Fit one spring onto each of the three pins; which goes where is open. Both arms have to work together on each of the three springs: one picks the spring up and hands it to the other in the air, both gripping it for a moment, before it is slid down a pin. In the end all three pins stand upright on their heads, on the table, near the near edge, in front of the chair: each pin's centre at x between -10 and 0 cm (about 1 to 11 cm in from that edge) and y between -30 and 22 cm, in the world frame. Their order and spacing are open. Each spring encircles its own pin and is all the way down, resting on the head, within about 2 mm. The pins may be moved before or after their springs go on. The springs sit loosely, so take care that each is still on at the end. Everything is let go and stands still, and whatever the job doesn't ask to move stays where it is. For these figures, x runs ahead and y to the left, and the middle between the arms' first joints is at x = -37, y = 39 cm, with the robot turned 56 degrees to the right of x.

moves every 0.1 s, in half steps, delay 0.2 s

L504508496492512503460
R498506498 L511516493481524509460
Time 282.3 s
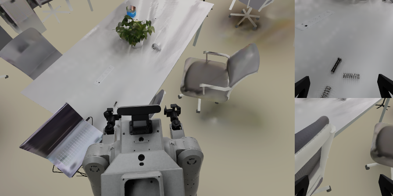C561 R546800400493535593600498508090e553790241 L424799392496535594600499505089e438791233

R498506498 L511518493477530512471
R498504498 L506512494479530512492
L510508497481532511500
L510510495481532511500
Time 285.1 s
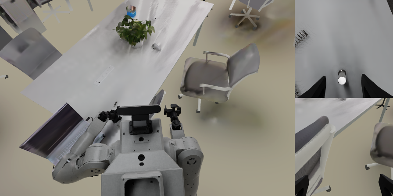C561 R546800400493535593600498508090e553790241 L434822384540585535567499425046e368772266

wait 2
L500514502
L498526500
L500530500
L500518498
L504514498
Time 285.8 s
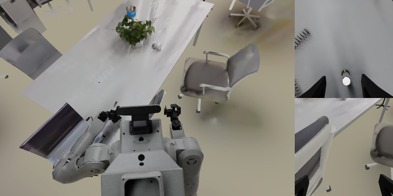C561 R546800400493535593600498508090e553790241 L433824385539585535567500425046e368772266

L504514498
L502518498e496496504
L504518498e496496506
L502516498
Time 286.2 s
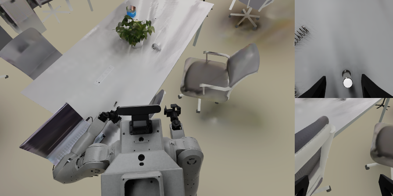C561 R546800400493535593600498508090e553790241 L432827385539585536567501426046e368773266

L496510502
L498508502
L500504500
hold
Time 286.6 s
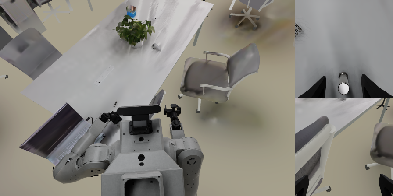C561 R546800400493535593600498508090e553790241 L433830384540585535567499426046e368773266

hold
hold
L502500500500500500461
L500500500500500500461
L500500500500500500475
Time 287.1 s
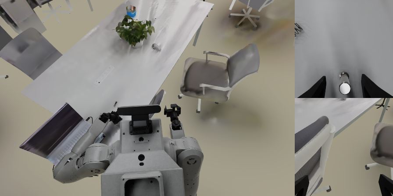C561 R546800400493535593600498508090e553790241 L433831384540585535567499426040e368773266

L500502500500500500495
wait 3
L508468507498504500490
L513434513498508500490
L528428534502512500490
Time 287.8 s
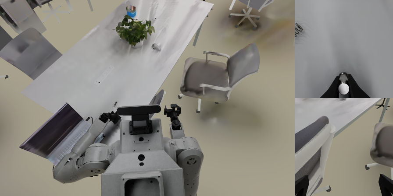C561 R546800400493535593600498508090e553790241 L433830384540585535567499426012e368773267

L534440555506514500490
L542454559502514498490
L529468542502508498490
L530472548502508498490
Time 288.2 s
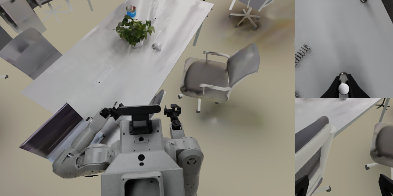C561 R546800400493535593600498508090e553790241 L439820390542585531560499420012e366771276

L540480551500512500490e506498575
L554478560500514498490e513498591
L536472555504510498490e511498569
L538470561504510498490e517500571
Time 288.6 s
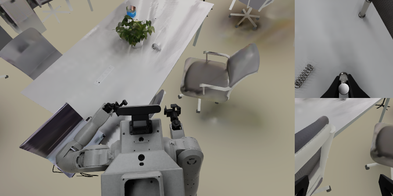C561 R546800400493535593600498508090e553790241 L445818397544586527555499416012e367772288

L544480559502512500490
L553484564500514498490
L540478549502510496490
L538480551504508498490
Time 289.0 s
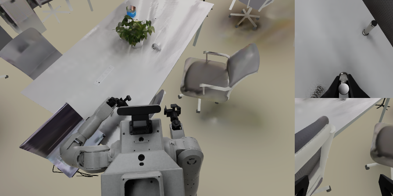C561 R546800400493535593600498508090e553790241 L453816407545586524548499412012e370772302

L544488551502512498490
L550494560500514500490
L543482547502510498490
L543482547502510496490
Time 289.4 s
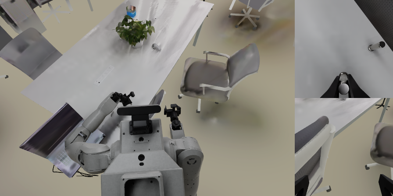C561 R546800400493535593600498508090e553790241 L459815416547586521541499409012e375772313

L546490552500512496490
L550500560500512500490
L543488545502510498490
L549486544502510496490
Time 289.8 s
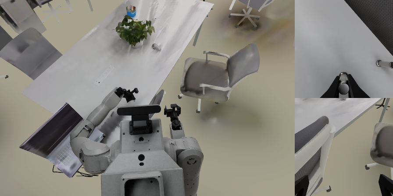C561 R546800400493535593600498508090e553790241 L467815426549586517535499406012e382771324

L546496550500512498490
L550506560500514500490
L543494543500510498490
L547492542500510496490
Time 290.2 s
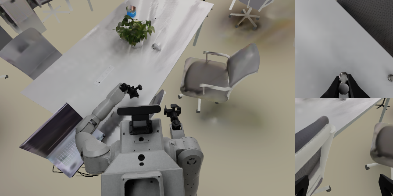C561 R546800400493535593600498508090e553790241 L475816435550586514527499404012e390770335

L549506546500514498490
L550516558500512500490
L543504539500510498490
L544508529500510496490
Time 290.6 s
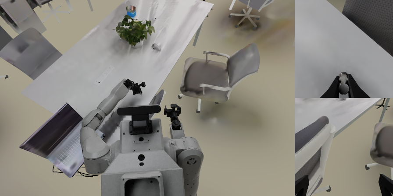C561 R546800400493535593600498508090e553790241 L482818444551585510520500402012e399767344

L534524527500512498490
L526534528498510500490
L522528522498508500490
L527514518500506498490
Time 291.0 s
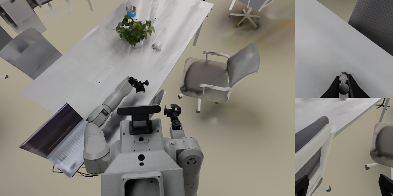C561 R546800400493535593600498508090e553790241 L488822451552585507513500401012e409766351

L521512510
L512512503
L506514498
L502516498
